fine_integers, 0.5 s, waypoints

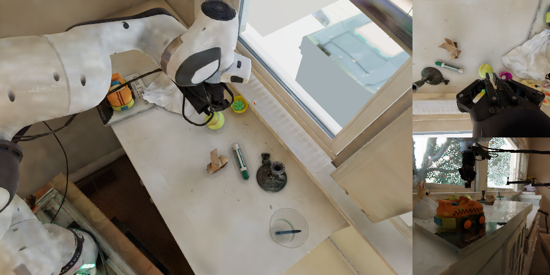R 567 -74 118, 1 2 -100, 24 97 2, 17. Camera 203 -356 811, 35 29 -89, 65 -76 1
56729,-7381,11762,3792,31151,347,1677

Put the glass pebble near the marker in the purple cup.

61956,-978,9289,4302,31184,49,0
